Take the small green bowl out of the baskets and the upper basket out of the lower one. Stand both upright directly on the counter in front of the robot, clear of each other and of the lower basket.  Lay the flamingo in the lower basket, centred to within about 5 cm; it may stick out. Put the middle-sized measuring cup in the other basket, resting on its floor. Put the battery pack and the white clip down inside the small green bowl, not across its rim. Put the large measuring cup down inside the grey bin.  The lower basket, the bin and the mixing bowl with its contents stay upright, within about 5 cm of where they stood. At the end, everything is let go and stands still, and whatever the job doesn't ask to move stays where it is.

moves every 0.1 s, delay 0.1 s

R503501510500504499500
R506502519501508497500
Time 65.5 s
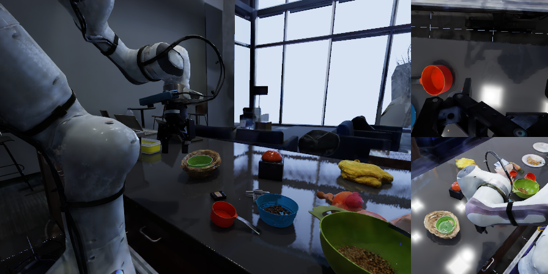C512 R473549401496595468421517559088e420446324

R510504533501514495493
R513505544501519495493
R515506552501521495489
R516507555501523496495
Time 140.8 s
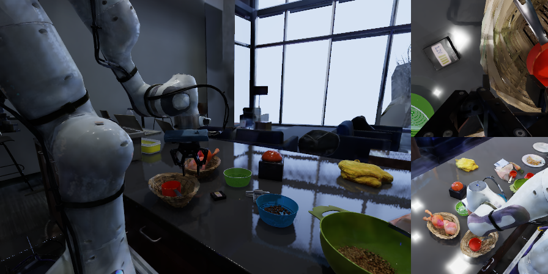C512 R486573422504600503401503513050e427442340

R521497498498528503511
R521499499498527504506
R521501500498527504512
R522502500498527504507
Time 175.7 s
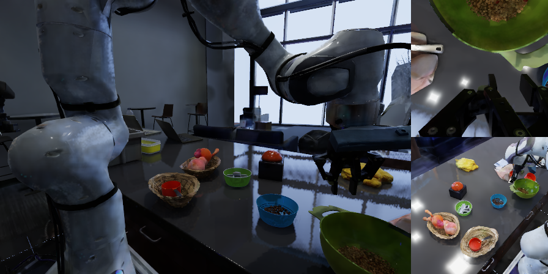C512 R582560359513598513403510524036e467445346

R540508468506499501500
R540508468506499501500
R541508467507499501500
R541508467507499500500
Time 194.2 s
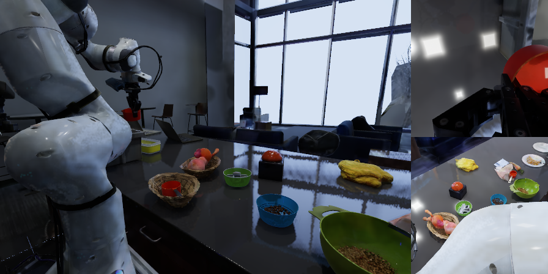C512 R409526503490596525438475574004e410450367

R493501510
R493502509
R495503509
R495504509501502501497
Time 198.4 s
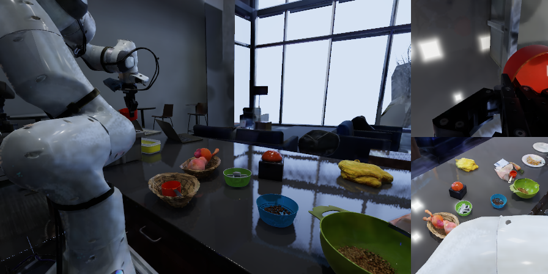C512 R402526507488596525439473574004e407453371

R463512535
R464516539500504496497
R465520541499504495497
R464523541498504495497
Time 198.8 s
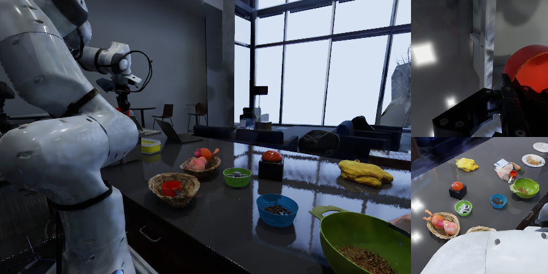C512 R390527512484595526438470572004e404456375

R464525542498504495497
R464527542498504495497
R465527541499504496497
R468533540499503496497
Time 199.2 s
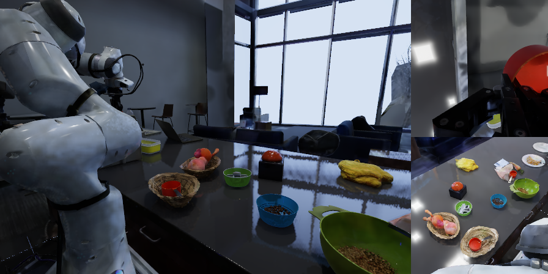C512 R378530520485596526438471573004e397465383

R471539538499503497497
R479548535498503497497
R486555532498503498497
R491559529498503498497
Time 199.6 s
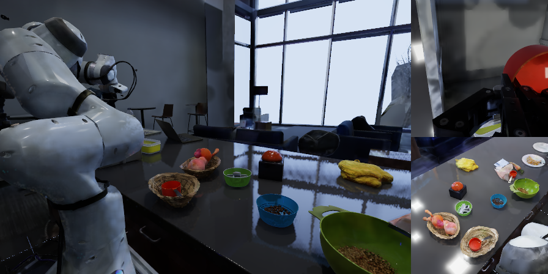C512 R368538527487596526437472573004e394474390

R495561528498503498497
R496561527499504499497
R497561528500504499497
R497561527501504499497
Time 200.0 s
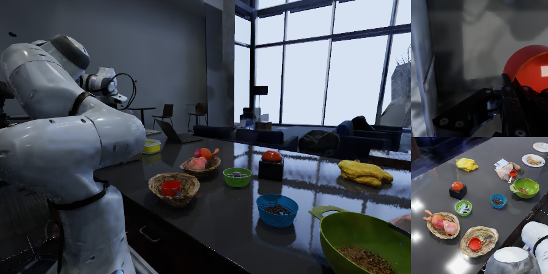C512 R366551531488596524437474573004e392483396

R497562527501503499497
R497561526501503500497
R499548522500503500497
R500545521500503500497
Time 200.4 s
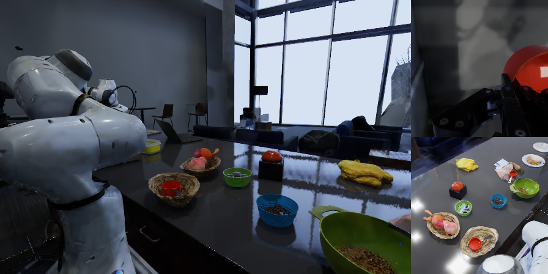C512 R364565535489596525437474573004e391491400

R500540520500504501497
R500539519500504501497
R501534517500504501497
R501533516500503501497
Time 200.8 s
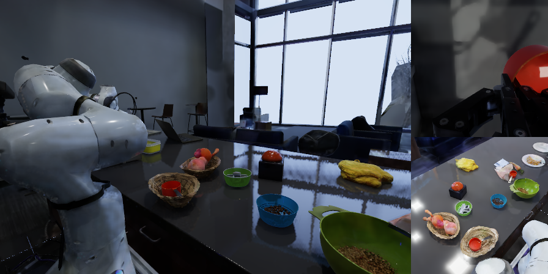C512 R363572537489596524437475573004e391497403

R501531515500503501497
R502530515500503501497
R502529514500504501497
R503528514500504502497
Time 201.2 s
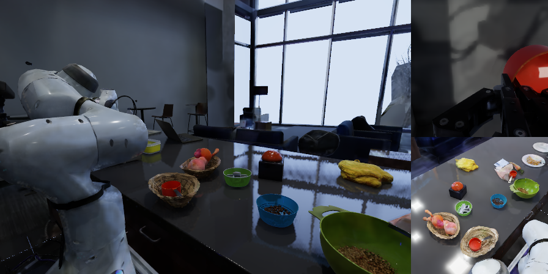C512 R363576538490596524436475573004e392500405

R503528513500504502497
R503528513500504502497
R503527512500504501497
R503524511500504501497
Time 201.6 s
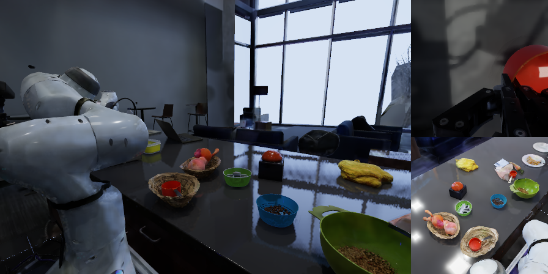C512 R362579539490596524437475573004e392503406

R503522511500504501497
R503520510500503502497
R504519510500503502497
R505519509500503502524
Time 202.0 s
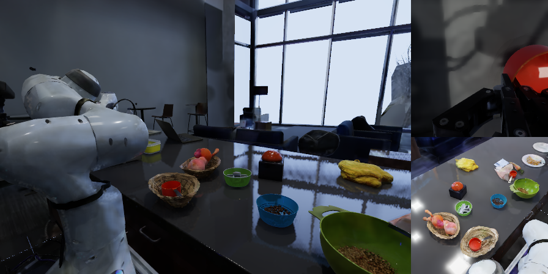C512 R362580540490596525437475573004e392504407

R505519509500503502524
R504517509500503501524
R501512507500502500512
R498506504
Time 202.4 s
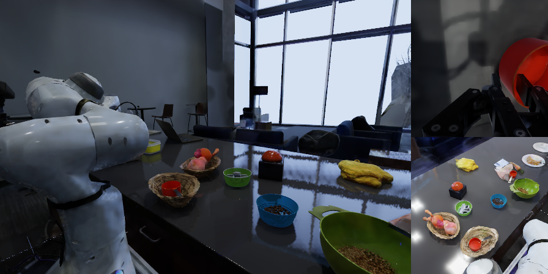C512 R364584541489596524439474575028e394506408

R496500501
R496496499
R499495498
R501496498
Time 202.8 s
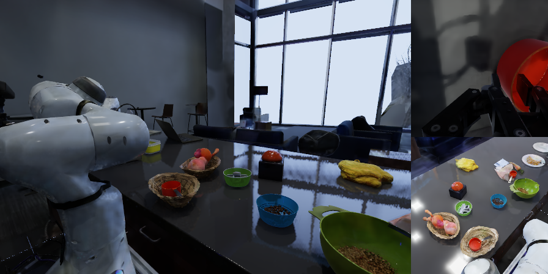C512 R363586543489596525439474575028e395509410

R503497497
R503497497
R503497497
R503498497
R502498497
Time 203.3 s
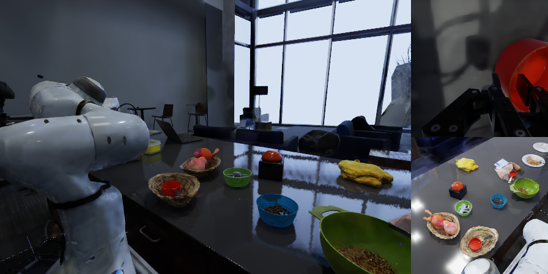C512 R363585543489596525439474575028e395509410

R502499496
R501499496
R501499496
R500500496
R500500496
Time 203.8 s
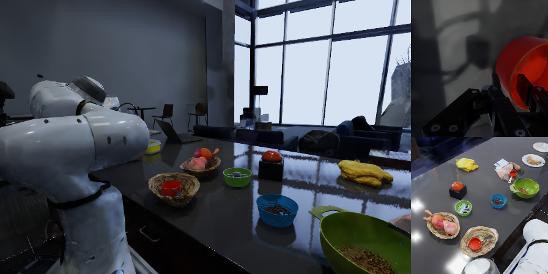C512 R363585543489596525439474575028e395509410

R499501497
R499501498
hold
hold
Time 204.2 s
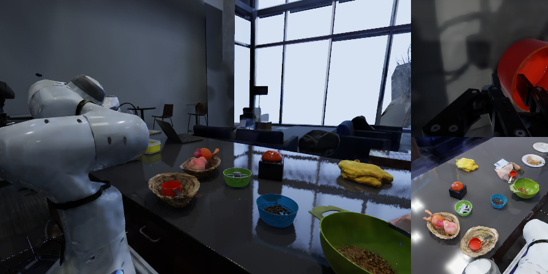C512 R363585542489596524440474575028e394508409

hold
R501500502
R501499502
hold
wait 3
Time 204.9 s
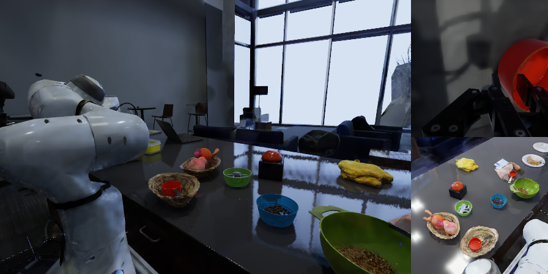C512 R363585542490596524439474575028e394507409

R501491498
R502481496
R504464491
R505451484
R506441479
R506437475
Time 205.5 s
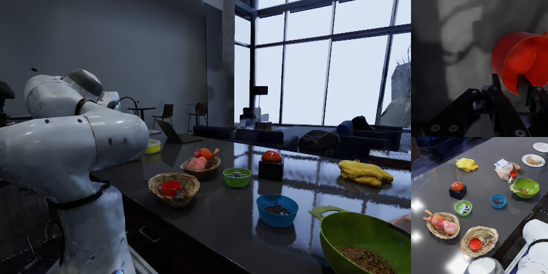C512 R364575542489596526439473574028e393502407

R507438473
R509440473
R510447475
R510451477
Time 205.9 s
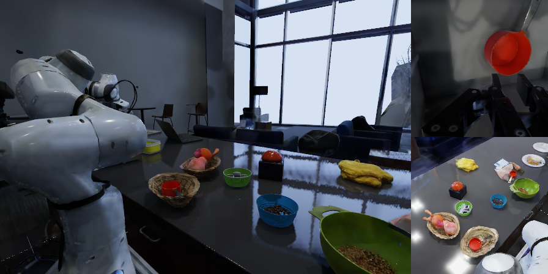C512 R365554536487596526440472574028e392490401

R509462480
R508470483
R507482488
R505491491500500497500
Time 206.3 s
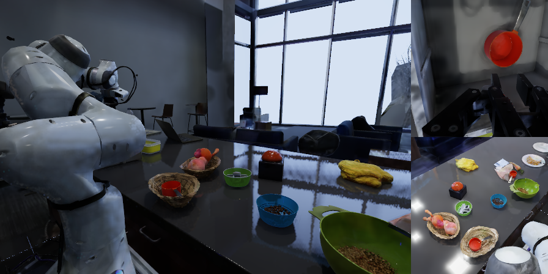C512 R367540532486596525440472575028e393483397

R504498494500500497500
R504502495500500496500
R504503496500500496500
R503502497500500496500
